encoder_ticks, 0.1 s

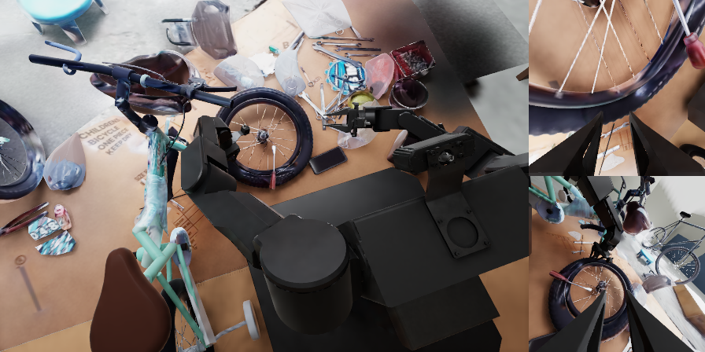R joints -15 36 35 -99 6 33 -13, 385 -69 325, 39 90 -19, 79 -21 58, 27. L joints 47 -20 -55 28 24 -65 -51, 452 257 112, -20 -6 -98, -93 -30 21, 38. Camera 36 256 1075, 29 -10 -95, -31 -95 0
1881,2453,2449,922,2115,2421,1904,27,2584,1815,1421,2365,2319,1309,1471,38

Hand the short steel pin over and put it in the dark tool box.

1829,2449,2457,974,2063,2487,1898,27,2542,1733,1402,2479,2251,1336,1566,38
